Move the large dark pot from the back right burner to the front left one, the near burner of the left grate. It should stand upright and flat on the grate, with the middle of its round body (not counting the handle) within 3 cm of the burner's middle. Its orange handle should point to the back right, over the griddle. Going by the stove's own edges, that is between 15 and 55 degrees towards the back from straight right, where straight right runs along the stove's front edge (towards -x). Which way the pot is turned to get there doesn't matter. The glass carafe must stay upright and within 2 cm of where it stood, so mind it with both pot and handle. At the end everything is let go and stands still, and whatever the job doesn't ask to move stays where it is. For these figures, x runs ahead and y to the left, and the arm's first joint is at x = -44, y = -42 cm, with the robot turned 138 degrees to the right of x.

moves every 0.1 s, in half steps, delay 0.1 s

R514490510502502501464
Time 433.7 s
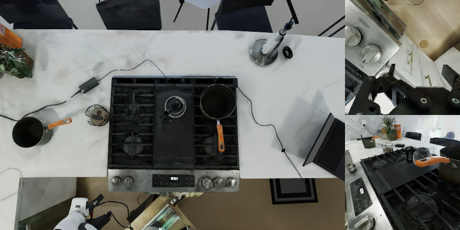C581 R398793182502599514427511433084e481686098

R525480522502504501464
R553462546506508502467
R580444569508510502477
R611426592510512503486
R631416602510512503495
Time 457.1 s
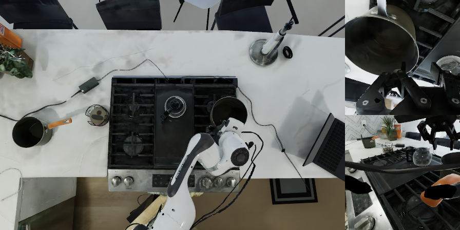C581 R555762284497589545406513468048e483698161

hold
hold
hold
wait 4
R501528513
R499554525
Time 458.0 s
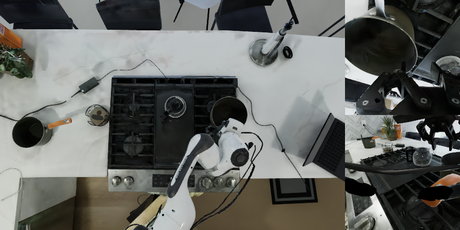C581 R554762284496589545406512468048e482698160

R501558527
R507564535
R510562538
R512556539
R512548537
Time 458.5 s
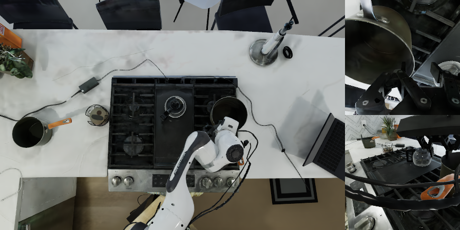C581 R552771286496590543406511467048e482700163

R516534532
R516528530
R517524528
R517522528
R516524530
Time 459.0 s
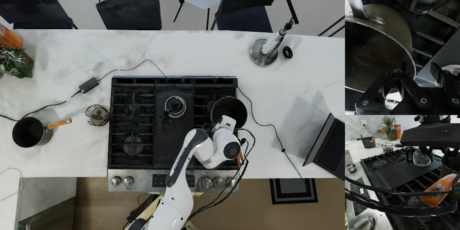C581 R552777288496590543406512467048e482702166

R516524530
R516524530
R517520528
R518514526
R518510524
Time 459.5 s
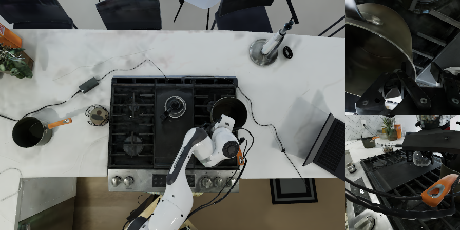C581 R551780289496590543406511467048e483703167

R518506524
R518506524
R515506521
R512504516
R507502512
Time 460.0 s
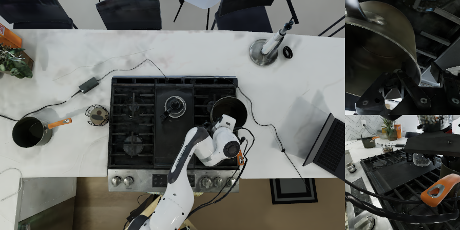C581 R553781291496589545406512468048e483704168

R502498507
R499496504
hold
R499498498
R499500496
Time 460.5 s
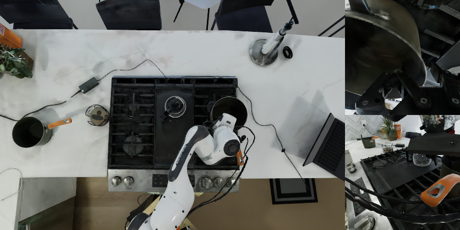C581 R554781293497589546406513468048e484705169

R497500495
R497500495
R497500495
R497500495
R497500495
R497500495
R497500495498502499460
R497500495498502499460
R497500495498502499460
R497500495498502499464
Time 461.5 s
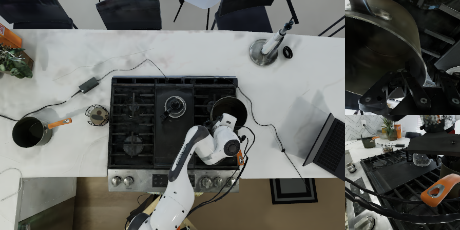C581 R554781293497589546406513468031e484705169

R497500495498502499473
R497500495498502499483
R497500495498500499492
R499500496498500499495
R499500496498500499495
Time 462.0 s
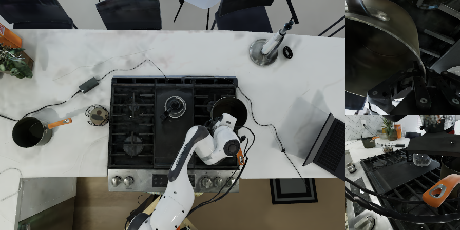C581 R554781293497589546406513468005e484705169

R499500496498500499495
R499500496
hold
hold
hold
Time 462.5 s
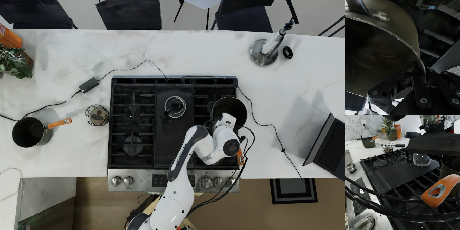C581 R554781292497589545406513468005e484705169

R499480498
R499458498
R500434500
R501412504
R505414512507500498495
R508426517507500498495
R509446519507498498495
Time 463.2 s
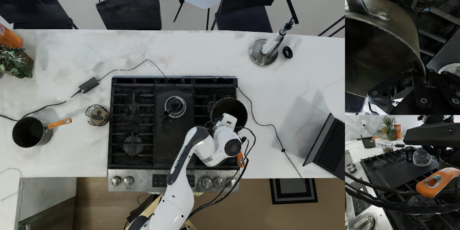C581 R552776290496590542406510468005e483703167

R509460519507498498495
R510466522505500495495
R512466522507500496495
R512468522505500495495
R510476517
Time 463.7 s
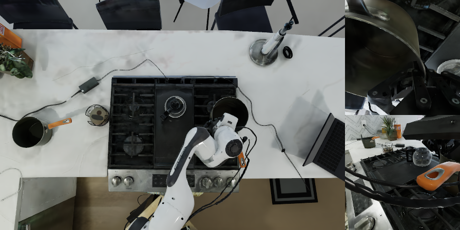C581 R552772291496590544406511468005e483703166

R509488511
R507500506
R506508502
R506510502
R504508501
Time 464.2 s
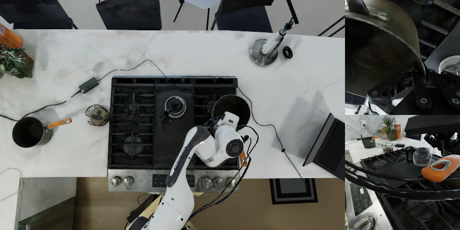C581 R553769292497589545406513468005e484703167

hold
hold
R498496501
R498496501
hold
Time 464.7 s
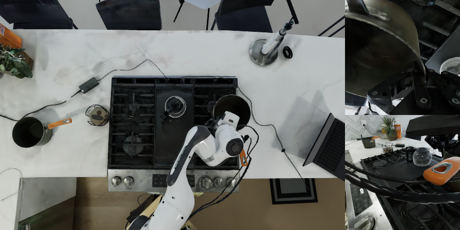C581 R554770292497589545406513468005e484703167

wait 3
R488500484502494501495
R477500471500488500495
R462500445500478500495
R446500420500468500495
R443498417501470502495
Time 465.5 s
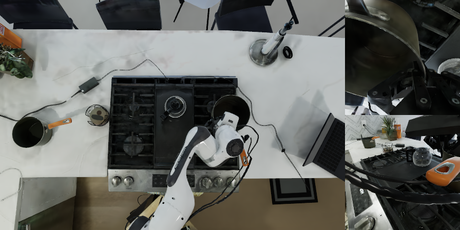C581 R553771291496590544408513464005e484702166

R431494407501468502495
R424496401501464502495
R418498395501462502495
R414498392501460502495
R411500389502458501495
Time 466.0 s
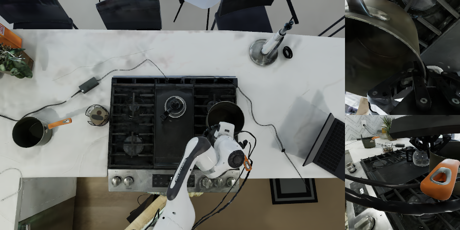C581 R546770278488590542415512448005e482695156

R410500391504458501495
R408500393504458501495
R405500394503456503495
R408500399503458503495
R405500402504456501495
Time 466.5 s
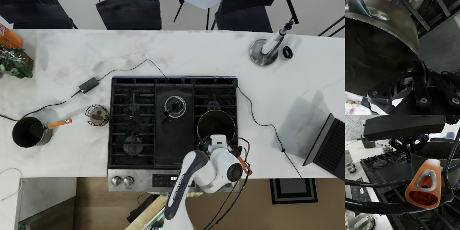C581 R536770262479591537429512430005e480689142

R402500406504456501495
R406500415506458502495
R401498418505456504495
R396500418505454504495
R406500429506460502495
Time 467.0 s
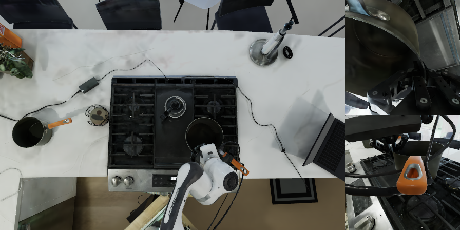C581 R524769249470591530448511415005e479685131

R400500434506458502495
R394500434506454502495
R406502444503460503495
R400502449505456504495
R395502451505452504495
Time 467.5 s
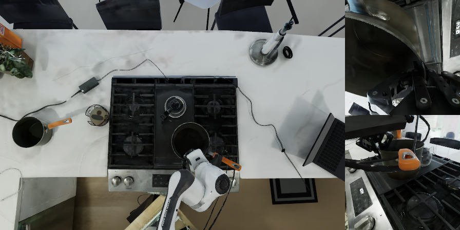C581 R511769240464591522468510406005e477684123

R412502458505460504495
R403502462503456503495
R396504464503452503495
R413504469505462504495
R405504475505458504495
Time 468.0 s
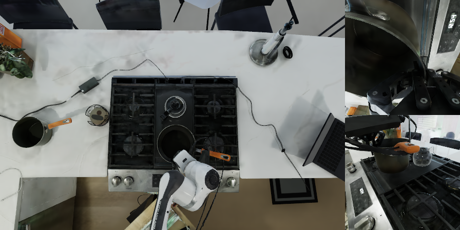C581 R498769236460591512492510401005e477684120

R401504476505452504495
R389504481503446503495
R380504489503442503495
R407502492503456503495
R412504502503456505495
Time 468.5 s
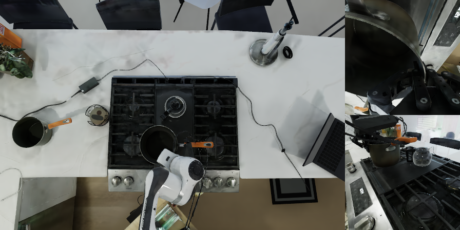C581 R482770234458591501519510402005e476684121

R414506509501454504495
R433506508501462504495
R422510517501458504495
R421512521501458504495
R426510520501460504495
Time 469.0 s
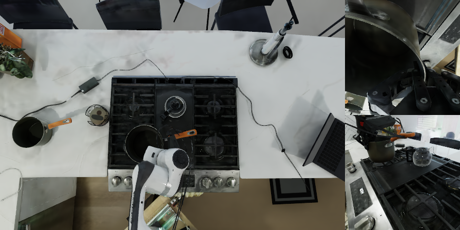C581 R470771236459591493540510409005e474684126

R429514521499464504495
R436514519498468506495
R446514516500472506495
R453512512500476506495
R456508508500480508495
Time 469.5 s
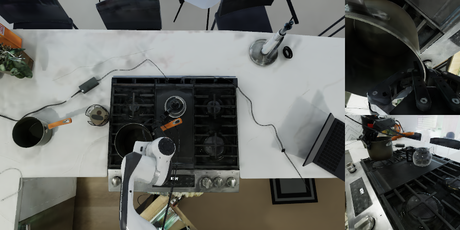C581 R461774240463592485555509417005e471685134

R464502502500484508495
R466504501500486508495
R469508499500488508495
R467510499500488508495
R465514498500488508495
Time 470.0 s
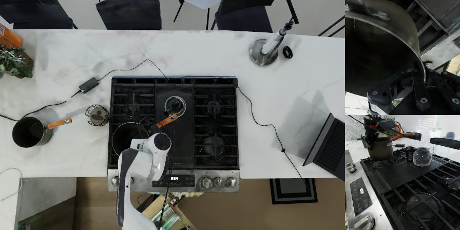C581 R458775242464592483560509421005e470686138

R465512498500488508495
R470508498502490509495
R472504496502492509495
R474500497502494509495
R474498497502494509495
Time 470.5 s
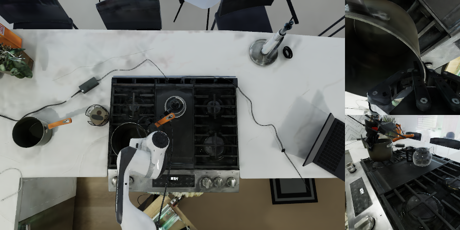C581 R457777243465592481562508422005e469687140

R474498497502494509495
R478498496502494509495
R485500496500496506495
R491502493
R497502495
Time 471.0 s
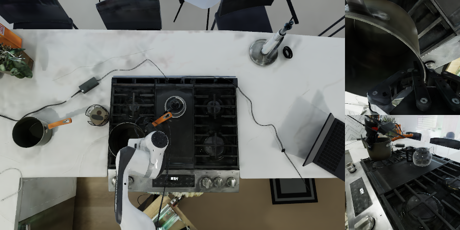C581 R454777243462591481564511424005e469687140

R502502494
R501502496
R501500496
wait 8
R501506498
R501512498
R501518498
R502516501
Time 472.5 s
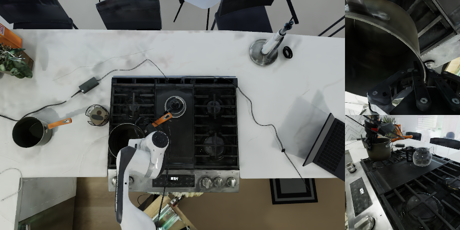C581 R454778242461590480564511424005e469687140

R503516503
R503518505
R502518509
R502516509
R501512511
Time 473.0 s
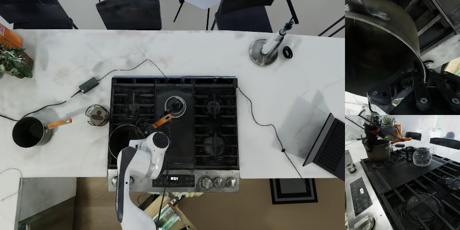C581 R454780240461590479564510424005e469687140

R501510511
R503508511
R503508511
R501506511
R502506509
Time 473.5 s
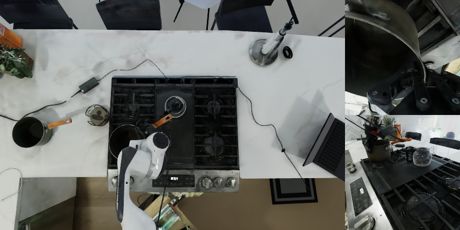C581 R454781241461590479564511424005e469687140

R500504506
R499504504
hold
hold
hold
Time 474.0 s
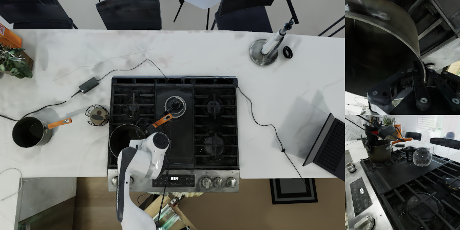C581 R454781242461590481564511424005e469687140

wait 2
R500500500500500500540
R500500500500500500540
R500500500498500499540
R503504497499500498533
R504506495497500497524
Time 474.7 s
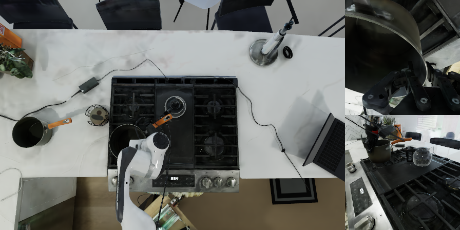C581 R454781242461590482564513424028e469687140

R504508495497500497515
R504508495497500497507
R504508495
R504508495
R504506495
R504506495
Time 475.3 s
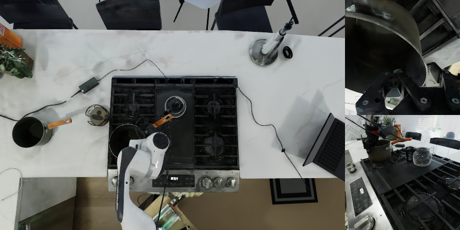C581 R454781242461590482564512424048e469687140

R502504494
R501502496
hold
R506470502
R511442505
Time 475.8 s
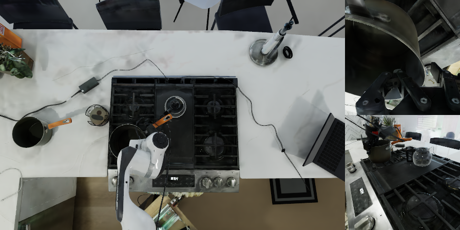C581 R454782242462590481564511424048e469687140

R518414511
R525396515
R529388515
R529388515
R524420511
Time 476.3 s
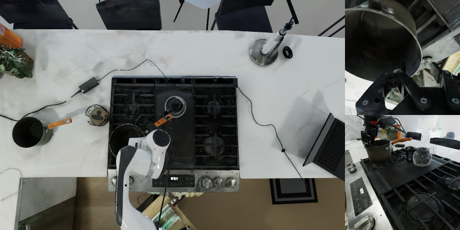C581 R457768243462590480565510424048e470687140

R516452511
R510478507
R507490506
R507494506
R507492506
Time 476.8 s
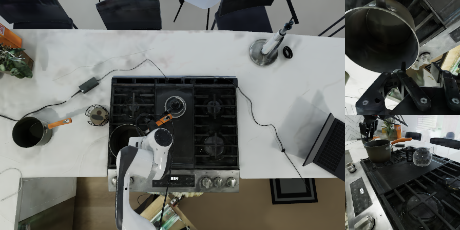C581 R458761243462590480564511424048e470687139

R507494506
R507494506
R503498505
R501500504
R499502504
hold
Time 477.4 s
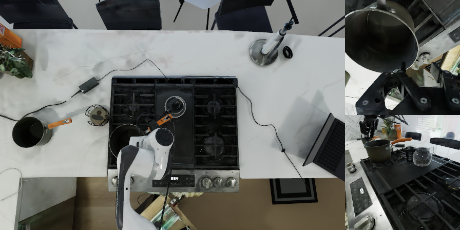C581 R459760244462590481564511424048e470687139

hold
hold
hold
hold
hold
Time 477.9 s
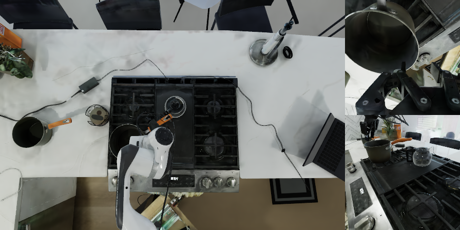C581 R459760244462590480564510424048e470687140

hold
hold
hold
hold
hold
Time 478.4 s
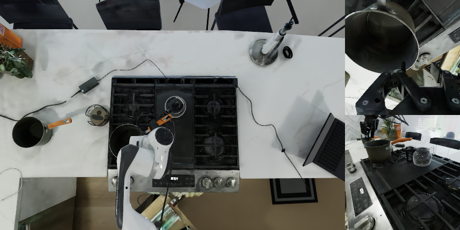C581 R459760244462590480564510424048e470687140

hold
hold
hold
hold
hold
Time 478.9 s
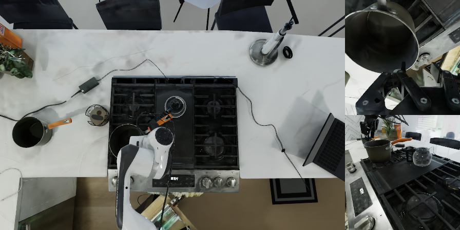C581 R459760244462590480564510424048e470687140

done
